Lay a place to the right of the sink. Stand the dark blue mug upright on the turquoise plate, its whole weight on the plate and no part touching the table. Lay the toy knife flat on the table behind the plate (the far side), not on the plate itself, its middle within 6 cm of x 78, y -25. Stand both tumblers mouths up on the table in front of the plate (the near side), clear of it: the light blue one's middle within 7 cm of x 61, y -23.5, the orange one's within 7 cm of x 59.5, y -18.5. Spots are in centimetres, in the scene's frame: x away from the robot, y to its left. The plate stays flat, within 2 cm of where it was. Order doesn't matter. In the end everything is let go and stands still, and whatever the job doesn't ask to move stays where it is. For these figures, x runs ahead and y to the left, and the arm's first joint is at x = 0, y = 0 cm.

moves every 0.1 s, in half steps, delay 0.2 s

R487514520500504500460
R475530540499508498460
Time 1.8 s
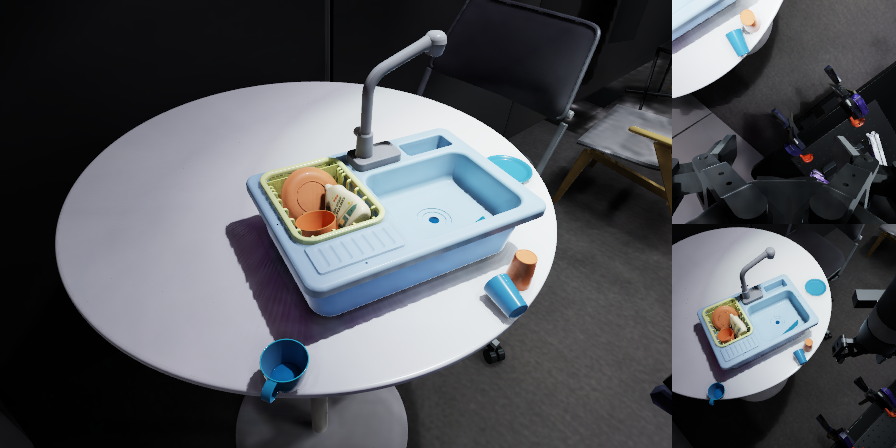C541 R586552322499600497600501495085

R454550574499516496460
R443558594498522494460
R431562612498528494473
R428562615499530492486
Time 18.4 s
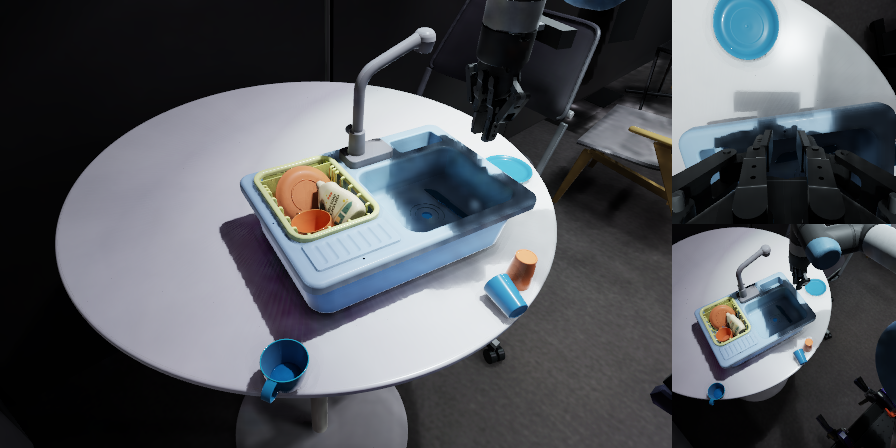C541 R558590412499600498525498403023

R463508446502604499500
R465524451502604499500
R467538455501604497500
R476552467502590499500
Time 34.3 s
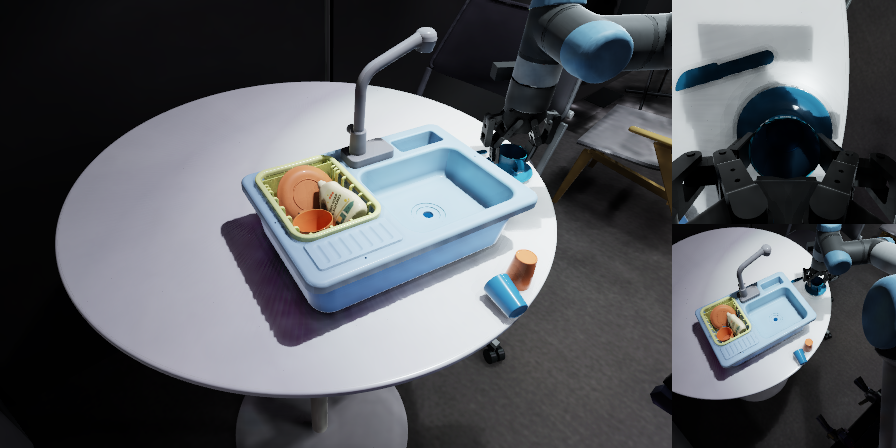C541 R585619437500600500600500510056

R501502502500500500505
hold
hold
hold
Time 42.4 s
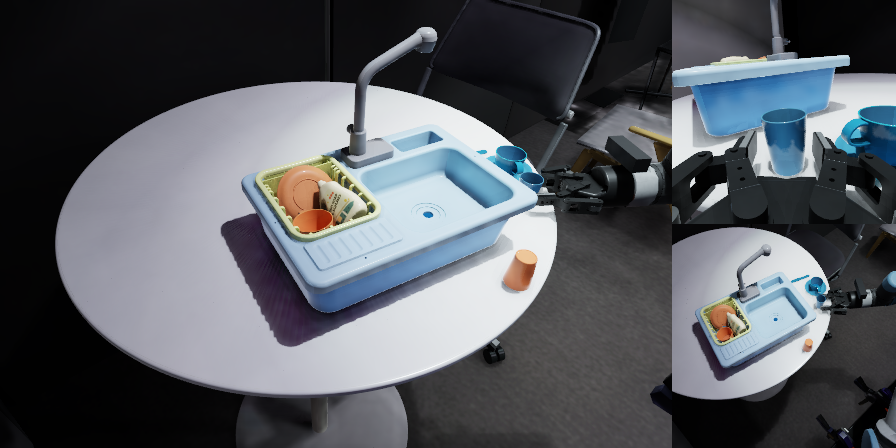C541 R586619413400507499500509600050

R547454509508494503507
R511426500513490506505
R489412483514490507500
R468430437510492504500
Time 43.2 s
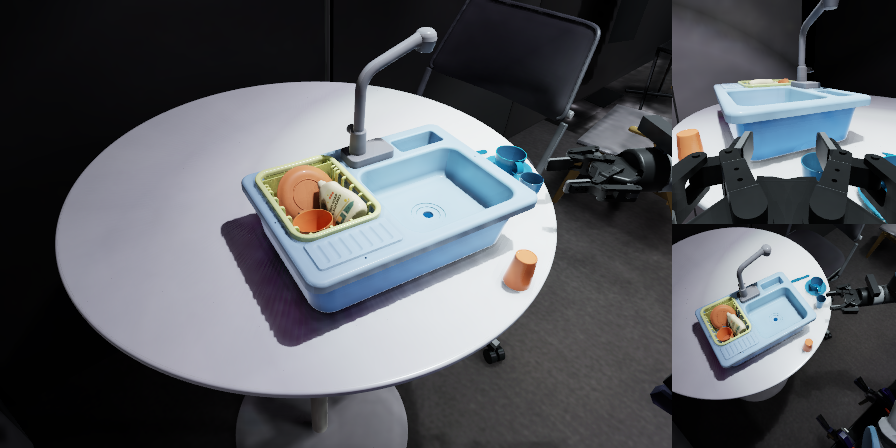C541 R590605401400503493493502600057

R483556362
R480554381504498500500
R473548396
R465528439
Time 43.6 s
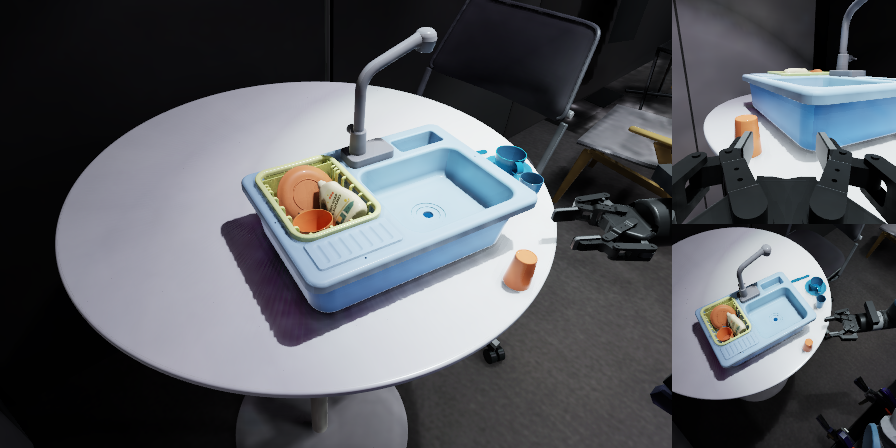C541 R586614376400503493493501600057

R457514468
R471500497
R487498499
hold
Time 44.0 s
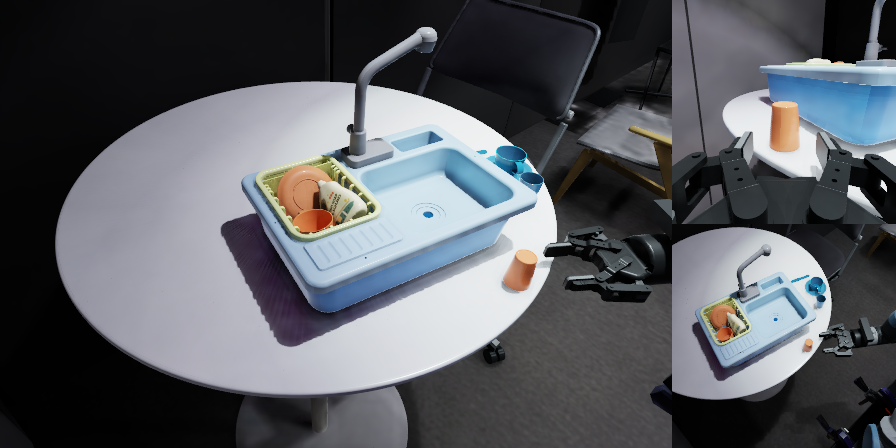C541 R580619365400503492492500600057

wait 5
R478500500
R456500498
R440502496
R442502495
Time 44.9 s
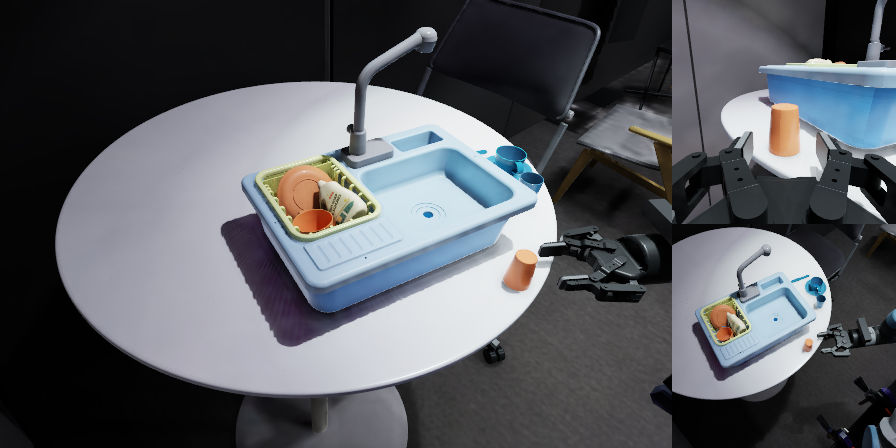C541 R579619365400503492492500600057

R455502496
R466500496
R484500498
R493500499
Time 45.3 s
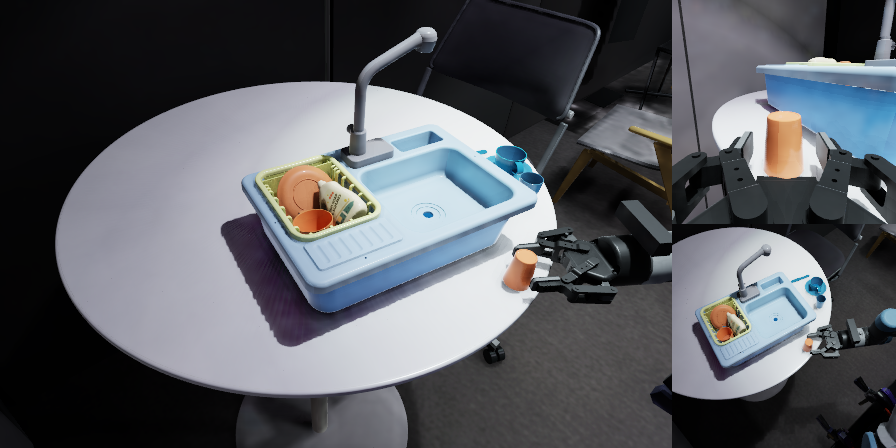C541 R568619365400503492492500600057

R497500499500500500460
R500502500500500500460
R500500500500500500460
R500500500500500500460
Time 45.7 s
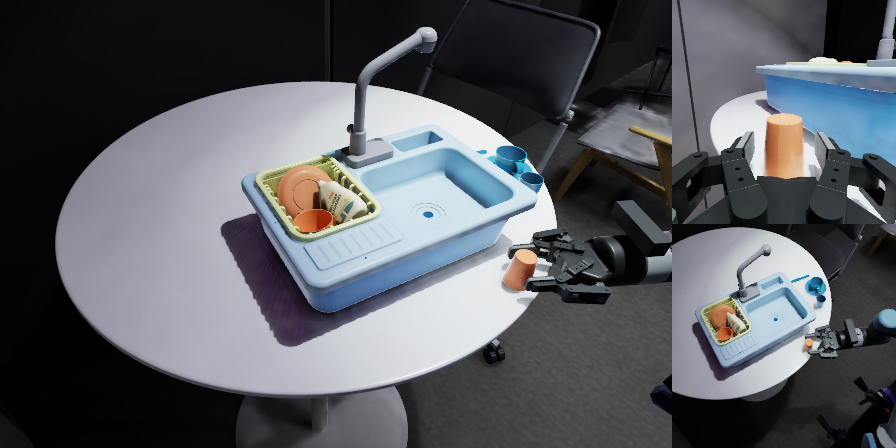C541 R567619364400503492492500600055

R500500500500500500466
R500502500500500500466
R500500500500500500466
hold
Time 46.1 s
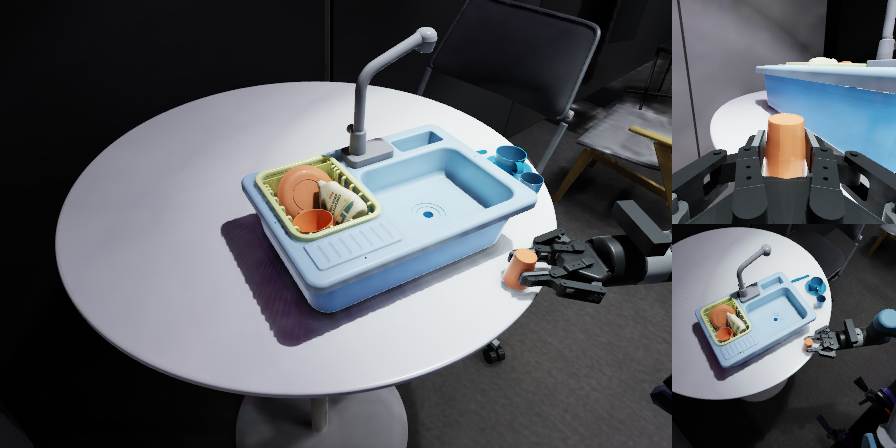C541 R567619364400503492492500600034

R502484499484500498490
R503468501467500498490
R513458506431502495490
R524462512409504493490
R536470520389504493490
R540478525387504493490
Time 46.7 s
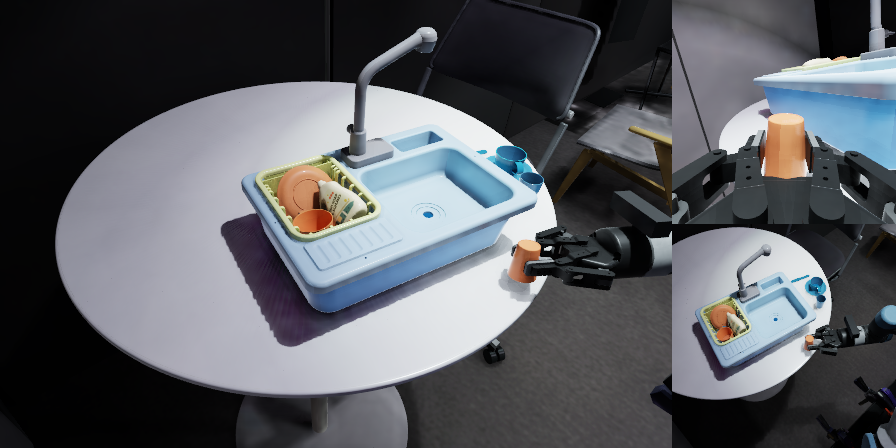C541 R568614365400502492493526596034

R544488530385502492490
R543494532383502493490
R542500539383502493490
R539504545383502493490
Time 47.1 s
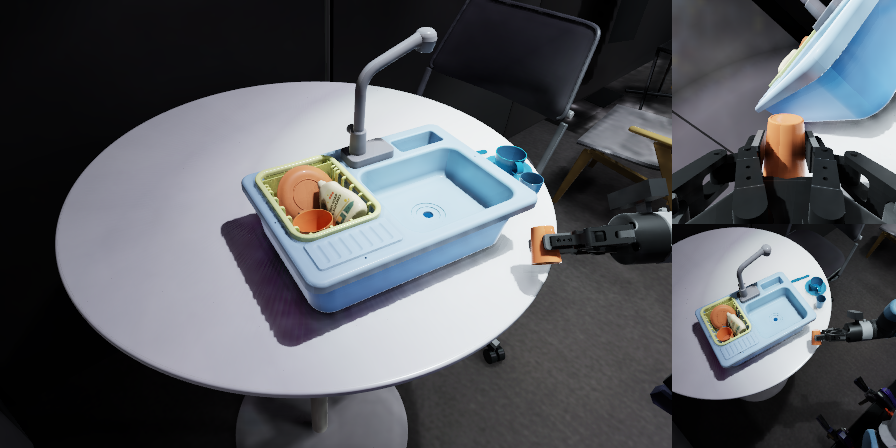C541 R575610369400501492497583555034

R538506552383502493490
R535506555384502495490
R526506560384502495490
R521508563384500495490
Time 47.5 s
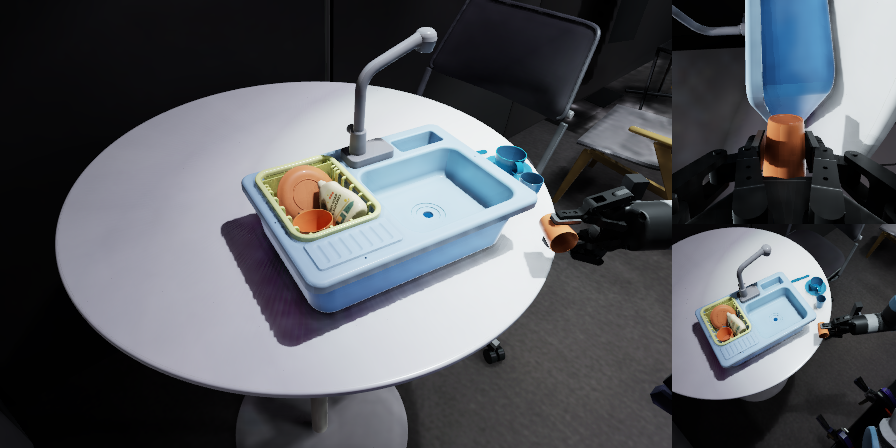C541 R581610377400500493501599485034

R512510562382500496490
R505510561382500496490
R497516551390500495490
R493520542397498496490
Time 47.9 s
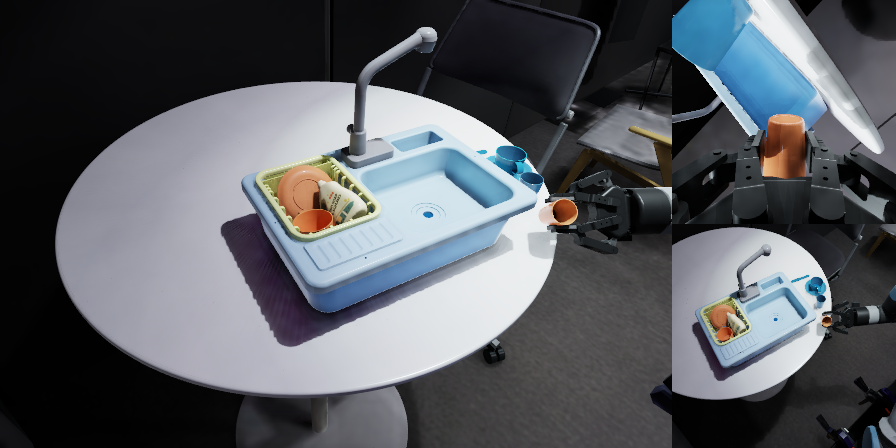C541 R585611388400498494504563423034

R492526523421498497490
R494526513439500499490
R497528503471500499490
R499528503487500499490
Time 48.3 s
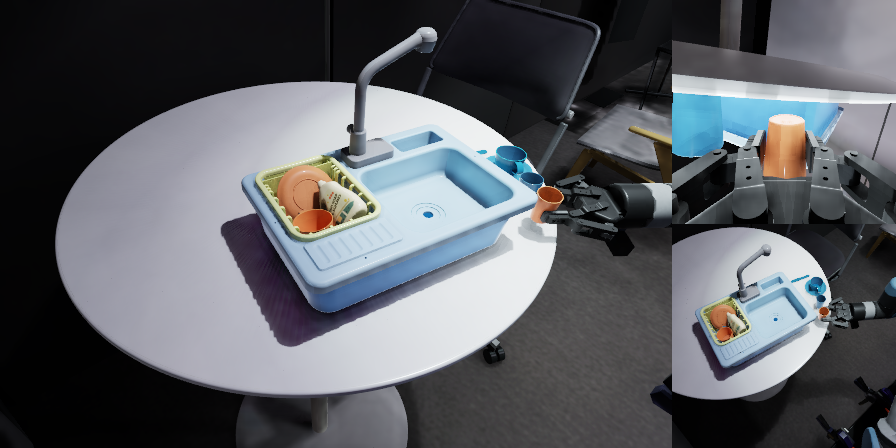C541 R584615395400497494505509401034

R500520500
R500510500
R500504500500500500516
R500504500500500500516
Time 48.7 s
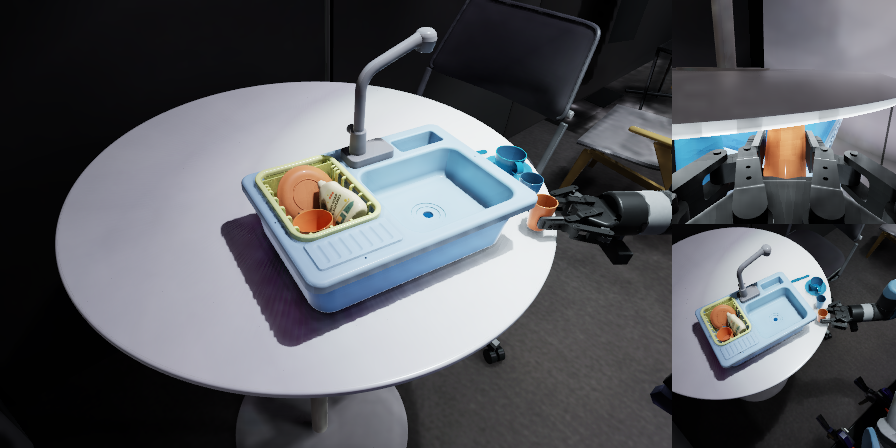C541 R584618395400498495505500400034

R500504500500500500516
R500502500500500500510
hold
hold
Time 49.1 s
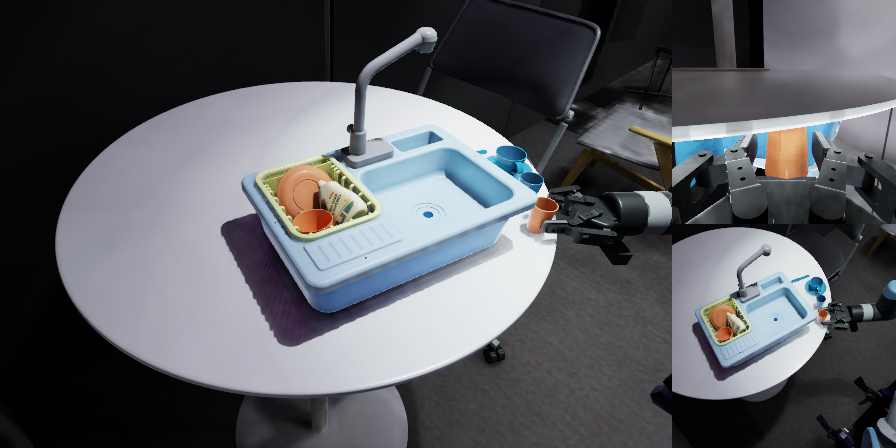C541 R584619395400498495505500400050

hold
R517482500500494500500
R535464501500490500500
R537434500500484500500
R526414500500482500500
R513416501500482500500
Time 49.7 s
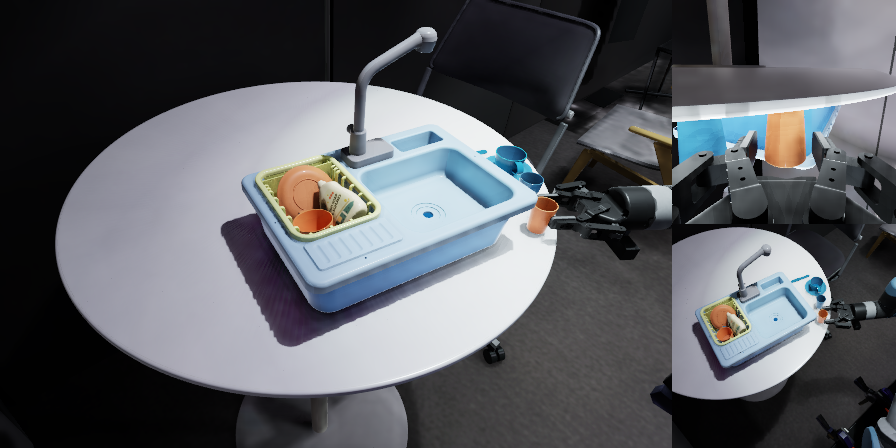C541 R587615395400497491509500400050

R509434501502486499500
R503464501502494499500
R500480500
R500492500
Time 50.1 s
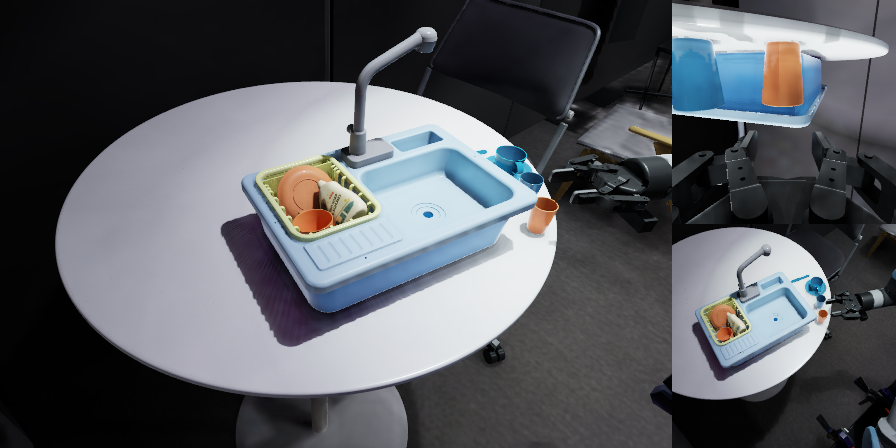C541 R590603395402497481519500402050

R500494500
R500494500
R500496500
hold
hold
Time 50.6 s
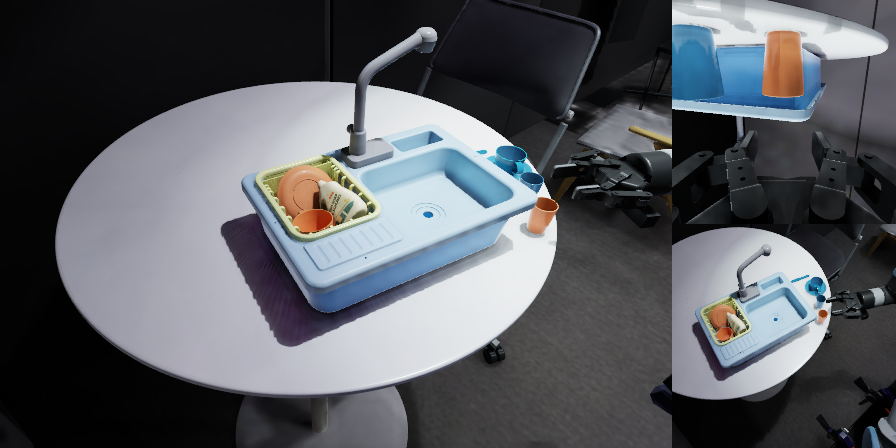C541 R590602395402498481519500402050

hold
hold
hold
hold
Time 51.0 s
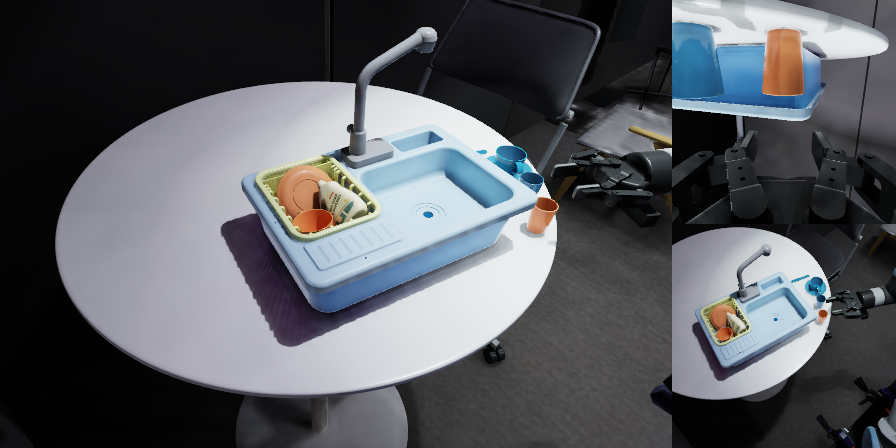C541 R590602395402498481519500402050

hold
hold
hold
hold
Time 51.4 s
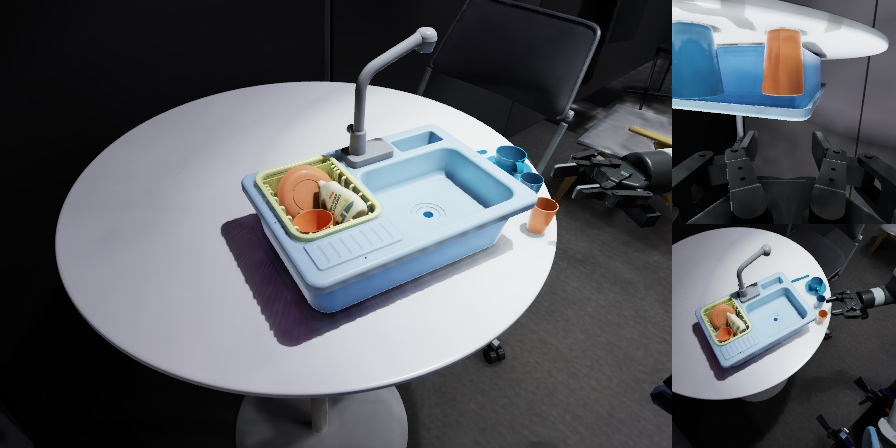C541 R590602395402498481519500402050

hold
hold
hold
hold
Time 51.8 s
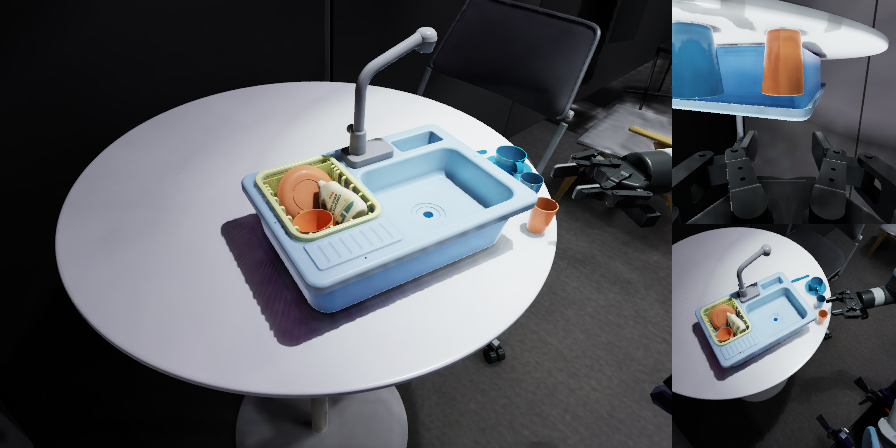C541 R590602395402498481519500402050

done
